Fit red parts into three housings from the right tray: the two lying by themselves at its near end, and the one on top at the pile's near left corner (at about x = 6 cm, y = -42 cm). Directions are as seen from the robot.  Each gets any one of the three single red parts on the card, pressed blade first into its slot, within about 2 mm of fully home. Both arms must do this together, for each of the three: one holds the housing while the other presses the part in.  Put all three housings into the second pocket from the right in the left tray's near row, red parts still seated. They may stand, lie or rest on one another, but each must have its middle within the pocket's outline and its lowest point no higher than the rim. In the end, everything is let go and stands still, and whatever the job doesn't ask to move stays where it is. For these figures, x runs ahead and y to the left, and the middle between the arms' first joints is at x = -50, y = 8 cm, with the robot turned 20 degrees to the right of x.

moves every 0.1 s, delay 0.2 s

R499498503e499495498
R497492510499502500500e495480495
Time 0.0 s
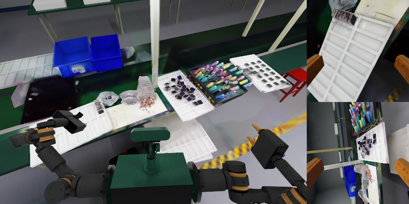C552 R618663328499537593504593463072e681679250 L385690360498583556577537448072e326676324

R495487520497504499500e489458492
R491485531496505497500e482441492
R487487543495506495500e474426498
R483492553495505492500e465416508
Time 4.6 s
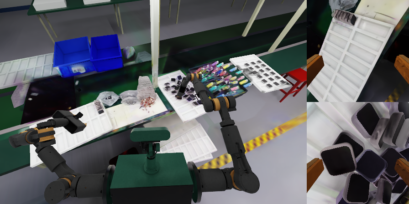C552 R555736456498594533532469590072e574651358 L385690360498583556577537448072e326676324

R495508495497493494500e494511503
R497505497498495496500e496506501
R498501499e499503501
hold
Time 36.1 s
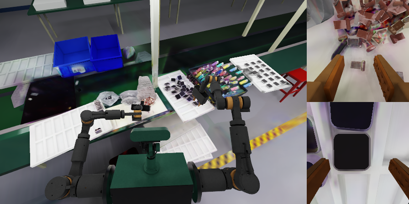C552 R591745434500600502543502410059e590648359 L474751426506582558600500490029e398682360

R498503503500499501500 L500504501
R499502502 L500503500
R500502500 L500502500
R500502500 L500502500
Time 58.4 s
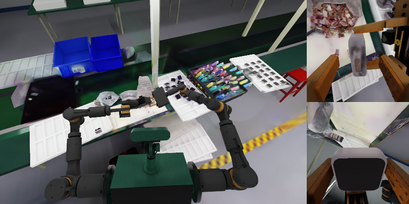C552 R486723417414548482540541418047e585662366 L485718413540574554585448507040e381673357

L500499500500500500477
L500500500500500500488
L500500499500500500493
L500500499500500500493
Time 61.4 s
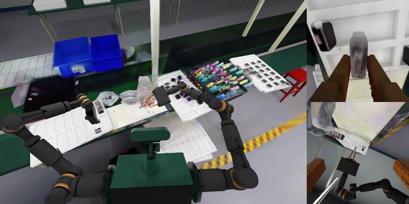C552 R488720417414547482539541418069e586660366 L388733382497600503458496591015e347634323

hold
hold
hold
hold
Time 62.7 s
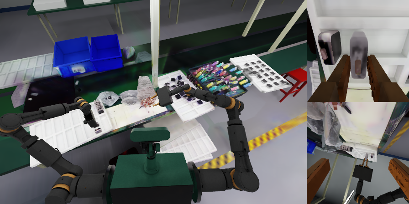C552 R495720418418557498521526406059e591646360 L386739379499600501450499587015e350630321

R510499502495510496500 L499510499
R510499501495510496500 L500508500e515492503
R511500502495511495500 L500506500e519489502
R510500502494511495500 L498504499
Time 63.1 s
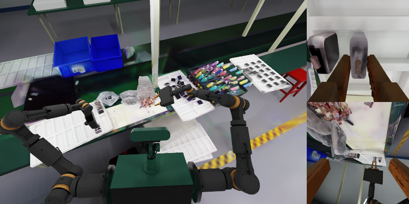C552 R499720419423563506506517402059e592639356 L385743379499600501450499587015e355628323

R510500501495510495500 L500504500
R510500501495510495500 L500503500
R510499502495511495500 L500502500e514492500
R510500502495511495500 L500502500500500500515e517491501
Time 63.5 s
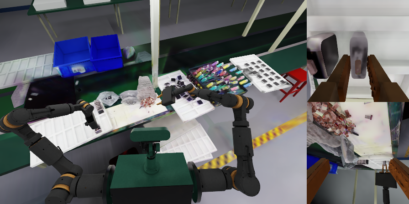C552 R505720421429570514490509401059e590633351 L385744379499600501451498587015e360625324

R511500501495511495500 L499502501500500500515
R511500502495510495500 L500502500500500500509
R510500502495510495500 L500500500e509495500
R510500502495511494500 Le510495499
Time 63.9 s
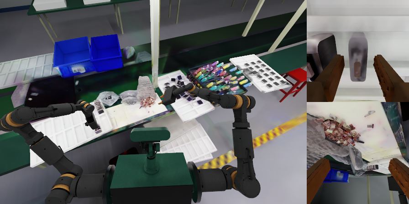C552 R510720422438576519473502404059e585628347 L385745379499600501451498587029e364623324

R510500501495511495500
R510500502495511495500 L499497500
R510500502495510495500 L500495500
R510500502496509495500 L500492500
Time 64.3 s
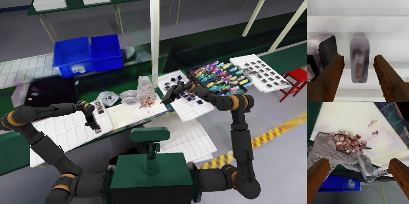C552 R514720423448582523457497410059e578626343 L385745379499600501451499587029e366622324

R509500501496509495500 L500491500
R506500501497507497500 L500493501e508493496
R507497502496507497500 L500491500e508493495
R510495501495510495500 L500487501
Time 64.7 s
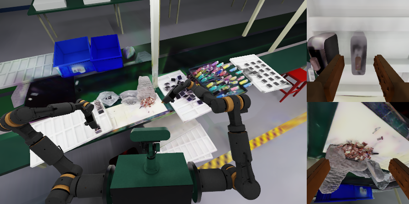C552 R518720424457587524444495417059e571625340 L385742379499600501450499587029e365621323

R510494502495511495500 L501487501
R510494502495510495500 L500487500
R510494502495510494500 L500487501
R510494502495511495500 L501488501
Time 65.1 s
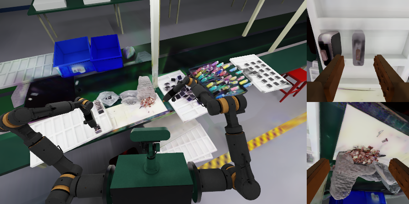C552 R522718424467592522432493427059e566626338 L385738379499600501450498587029e366619320

R506496502498506497500 L501493500
hold
hold
hold
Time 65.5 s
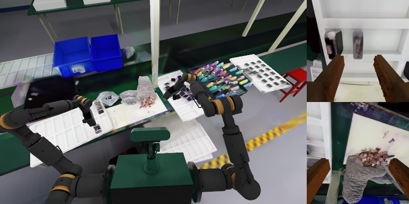C552 R525716425475594521423494436059e563627338 L385734379499600501450498587029e366618318

R521506510499503500500e509505509
R575524530496511498500e531518529
R636549541493519494500e554536546
R592535523495512496500e537525529
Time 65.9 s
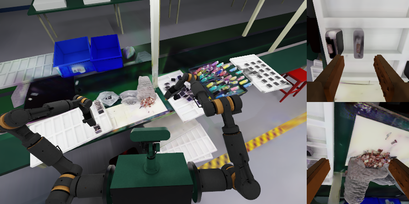C552 R533718429476595521421494439059e565630340 L386734379499600501450498587029e366618318

R601545510493512495500e541532527
R633559503490516491500e553544531
R611550493491513491500e544536521
R541521495497505497500e516515507
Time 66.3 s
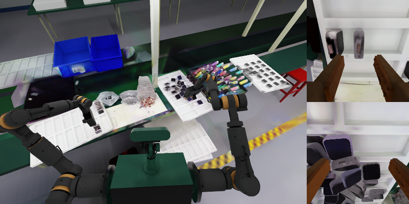C552 R583738440490598514409497458059e582642355 L385734379499600501450498587029e366618318

R508504499
hold
hold
hold
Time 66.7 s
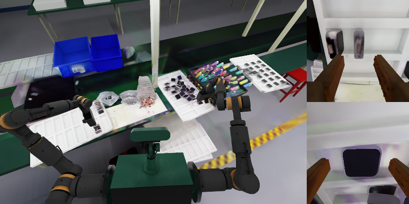C552 R603748440497599510406500466059e592650360 L385734379499600501450498587029e366618318

L502500502500504502500e502501502
L508500506501516507500e511502508
L518501511502529513500e522503513
L530501515502537517500e530506519
L542502517502543519500e535509522
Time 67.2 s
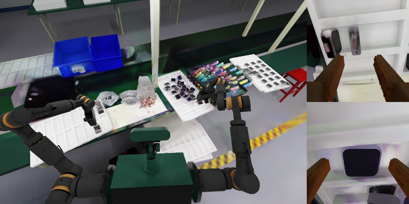C552 R603748440497599510406500466059e592650360 L388733381492600504466494594029e370618321

L552502517503545517500e535511521
L556503513503541515500e532512518
L548502509503532511500e525511514
L533503504501520506500e516507509
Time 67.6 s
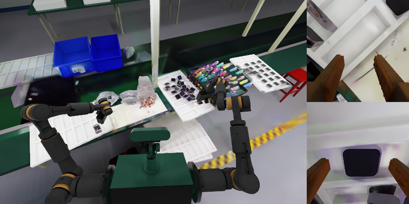C552 R603748440497599510406500466059e592650360 L406733390472594520531490594029e382622329

L513502500500507502500e506503503
L502501499
hold
hold
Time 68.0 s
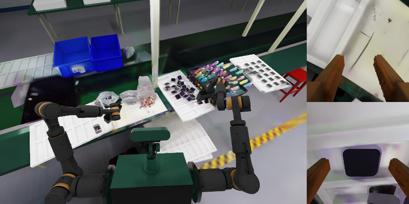C552 R603748440497599510406500466059e592650360 L417734392470591528555492583029e389625333

hold
L505501504500503500500e501503503
L519505514501511502500e506511511
L537511525501521504500e514523522
L555518531501529505500e519534529
L570521533502533505500e523544532
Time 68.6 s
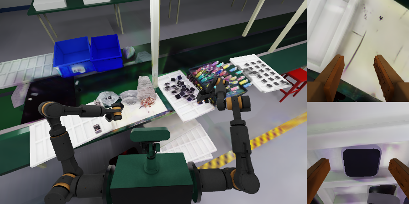C552 R603748440497599510406500466059e592650360 L422735396471590533565493576029e391628337

L580524527503535505500e525551532
L585525522504535504500e526556528
L582523515504532503500e524558523
L573520509504528502500e522555517
